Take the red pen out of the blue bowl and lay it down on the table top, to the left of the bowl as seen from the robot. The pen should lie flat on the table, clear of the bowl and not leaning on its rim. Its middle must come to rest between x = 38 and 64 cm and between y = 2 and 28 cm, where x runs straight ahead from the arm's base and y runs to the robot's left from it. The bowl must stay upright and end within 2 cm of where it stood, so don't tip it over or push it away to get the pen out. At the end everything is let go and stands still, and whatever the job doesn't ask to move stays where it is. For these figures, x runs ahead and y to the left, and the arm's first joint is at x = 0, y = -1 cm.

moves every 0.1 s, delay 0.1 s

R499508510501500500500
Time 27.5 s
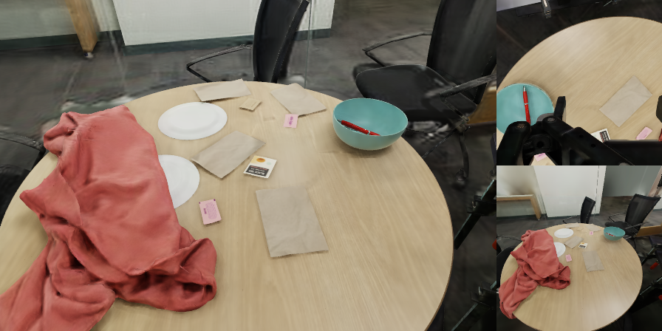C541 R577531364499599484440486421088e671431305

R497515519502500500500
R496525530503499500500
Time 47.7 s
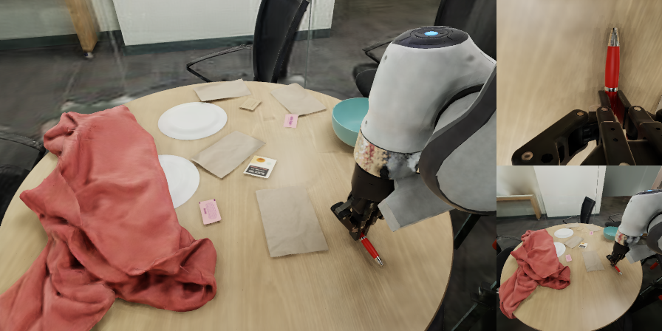C541 R545620338500600501407500463012e588455318

R498506500
R499504501
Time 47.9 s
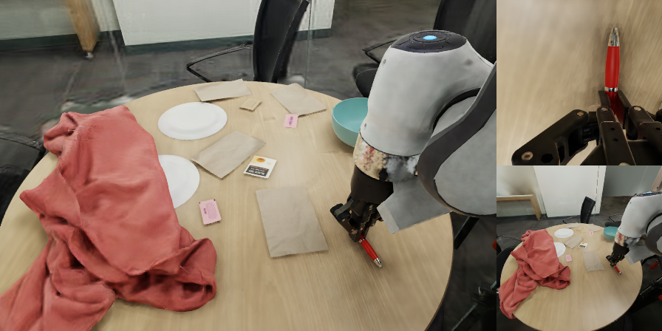C541 R545621338500600501407500463012e587456319

R499502501
hold
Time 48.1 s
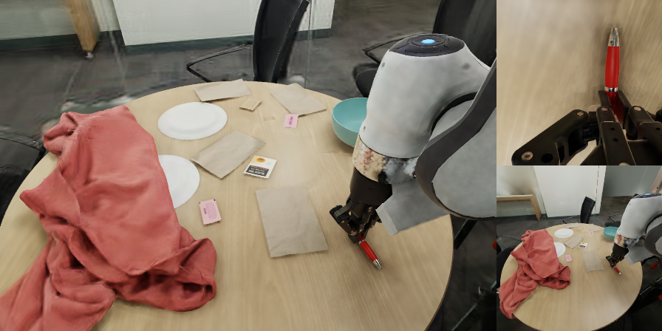C541 R545622338500600501407500463012e586457319

hold
hold
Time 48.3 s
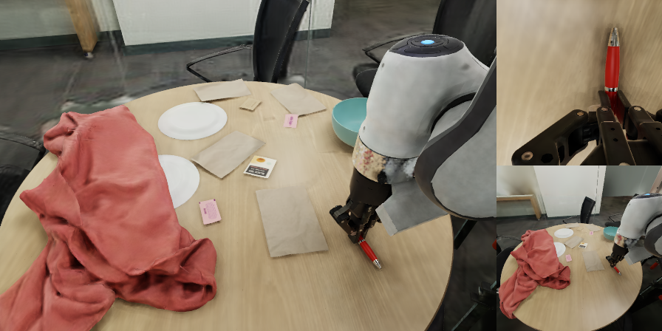C541 R545622338500600501407500463012e586457319

hold
R500500500499500500521
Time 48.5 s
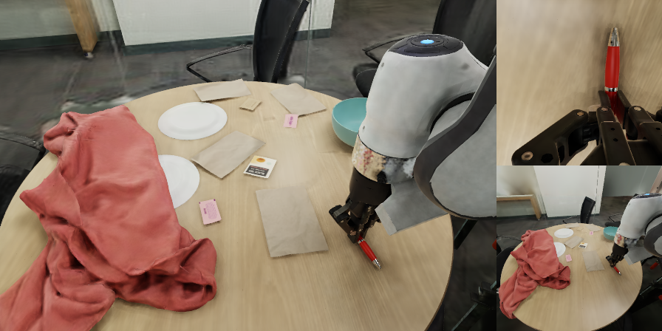C541 R545622338500600501407500463012e586457319

R500500499499500500521
R500500500499500500520
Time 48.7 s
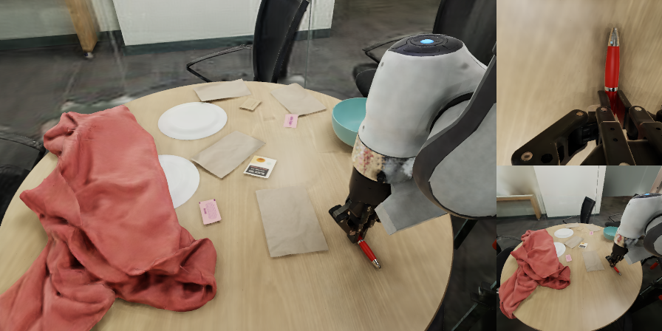C541 R545622338500600501407500463017e586457320

R500500500500500500511
hold
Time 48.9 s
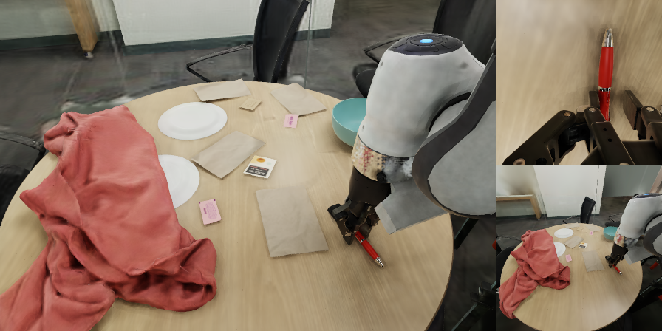C541 R545622338499600500407500463032e586457320

hold
hold
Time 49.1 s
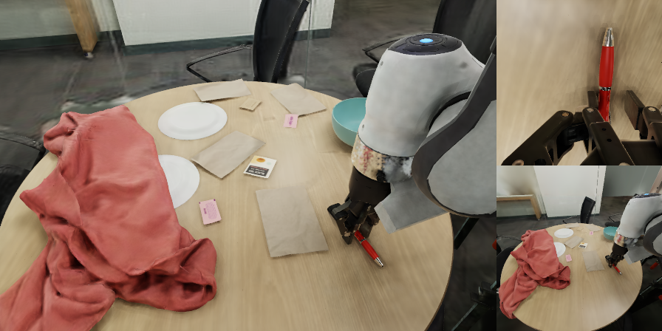C541 R545622338499600500407500463033e586457320

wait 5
R500489499500500499506
R500478499500500499506
R501459500500500499518
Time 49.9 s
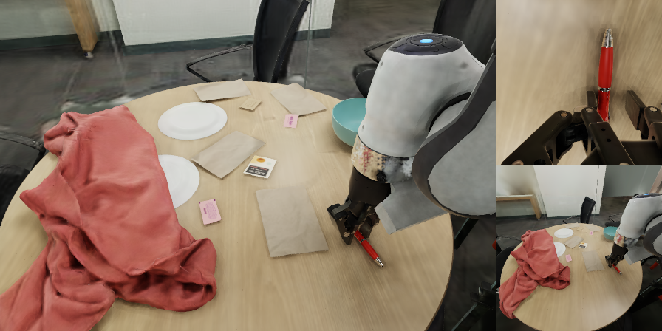C541 R544622338499600500407500463037e587456320

R502441500500501500513
R504432498499502500530
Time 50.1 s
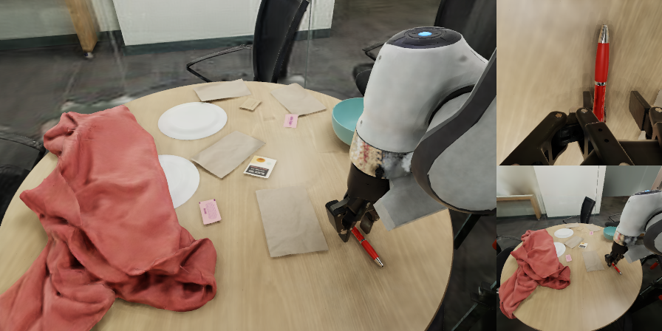C541 R543618339500600501407500462046e588454317

R509428496499502499521
R513440495499501499536
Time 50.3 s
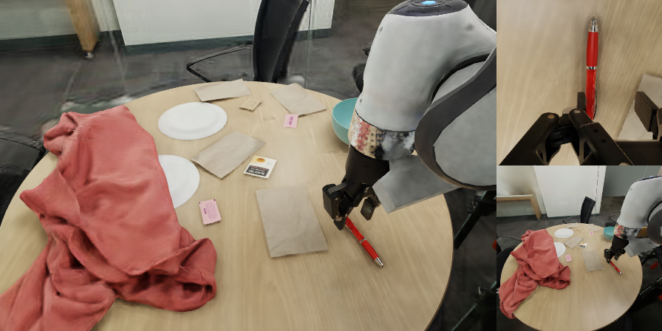C541 R541607339499600501407499463060e596447314

R515452496499501499528
R516470496499501499519
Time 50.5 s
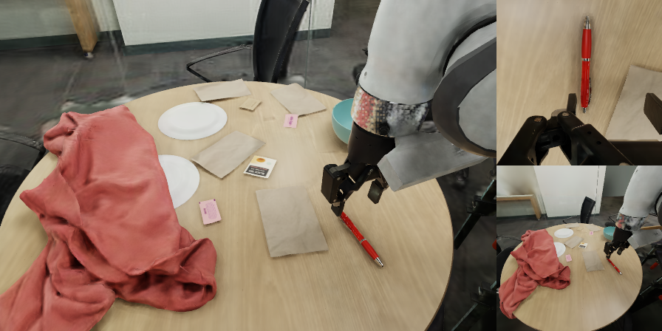C541 R541601339498600501407499463073e601443313

R516483498499501498510
R514491499
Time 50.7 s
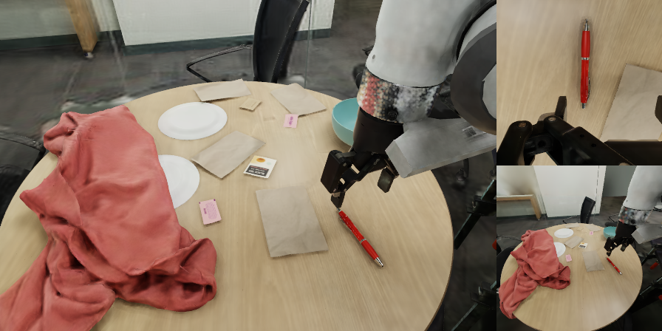C541 R541597338498600500407498463087e605440312

R512495500
R510495500
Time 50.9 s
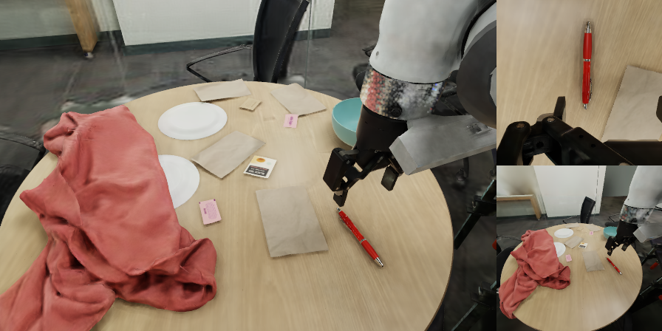C541 R542597338498600500407499463088e606440312

R510495501
R508495500
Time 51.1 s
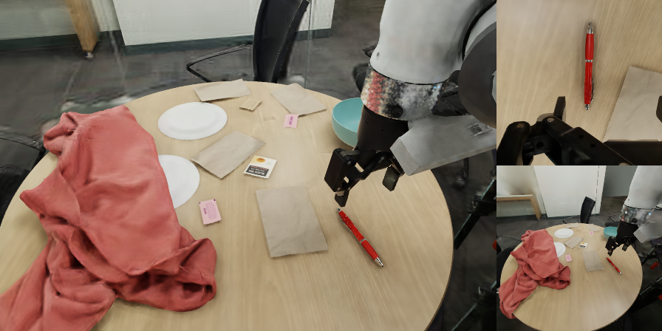C541 R543597338499600500407499463088e606440313

R506495500
R503496499
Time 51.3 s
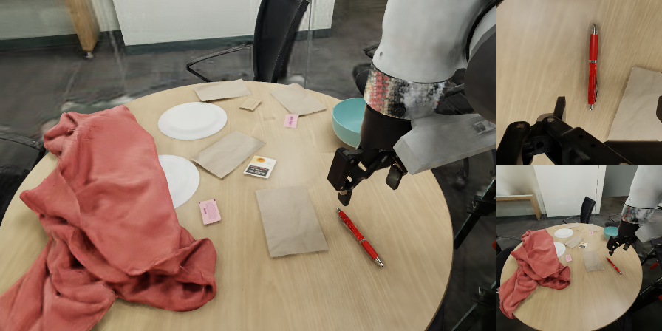C541 R544596338500600500407500463088e607439313

R501497499
hold
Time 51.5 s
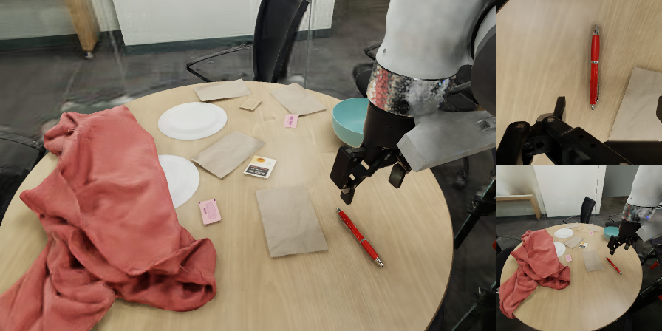C541 R545595338500600500407500464088e608438313

hold
R499502501
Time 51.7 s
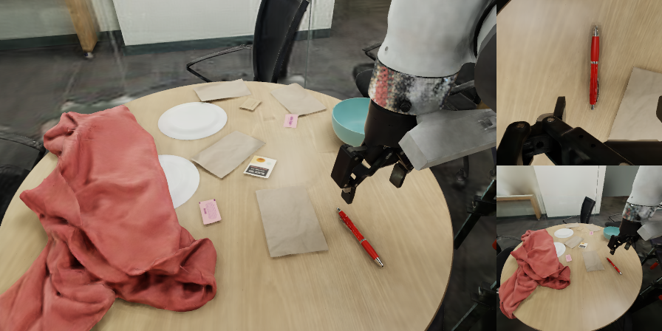C541 R545595338500600500407500464088e608438313

R499502501
R499502501
R499502501
R499502501
R499502501
R499502501
R499502501
R499502501
R499502501
R498501501
R498501501
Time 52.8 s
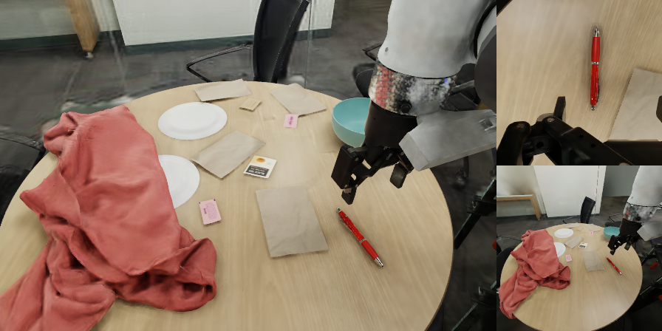C541 R545595338500600500407500464088e608438313

R497500501
R497500501
R497500501
R498500501
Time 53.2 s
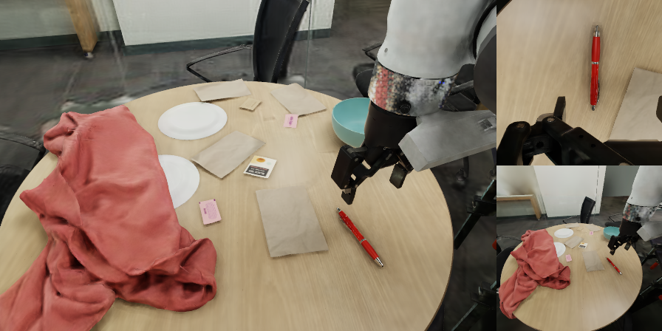C541 R545595338500600500407500463088e608438313

hold
hold
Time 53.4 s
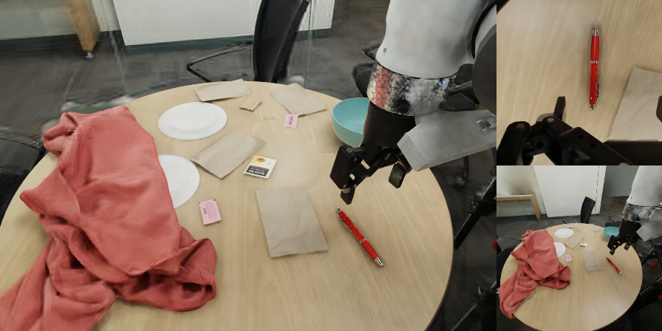C541 R545595338500600500407500463088e608438313

hold
hold
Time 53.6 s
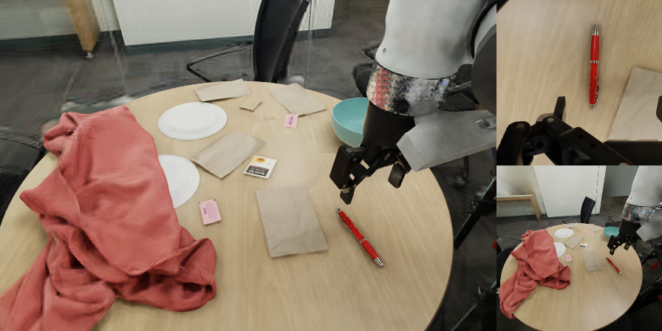C541 R545595338500600500407500463088e608438313

hold
hold
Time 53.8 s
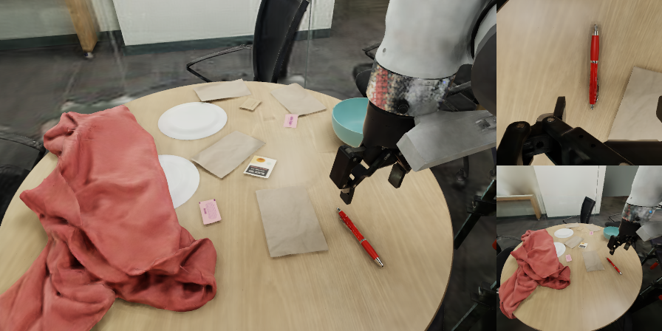C541 R545595338500600500407500463088e608438313

hold
hold
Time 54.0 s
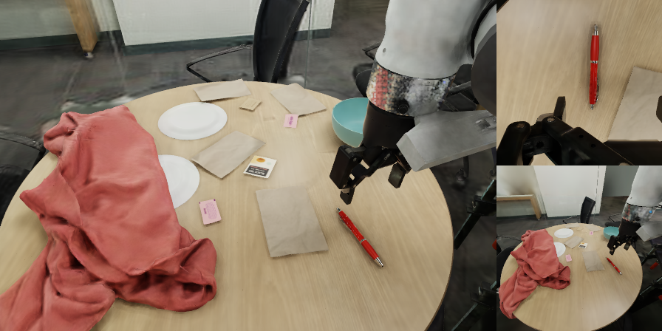C541 R545595338500600500407500463088e608438313

done
